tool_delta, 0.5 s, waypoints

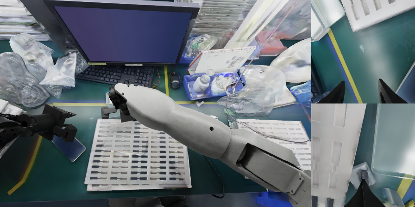R -83 576 177, -1 100 -1, -22 1 98, 0. L -302 507 134, 25 90 35, -34 42 -84, 43. Base. Camera 597, 6 92 39, 100 -6 0

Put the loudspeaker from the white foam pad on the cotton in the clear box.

R500504498497498495519 L499500499500500500499 B500500501
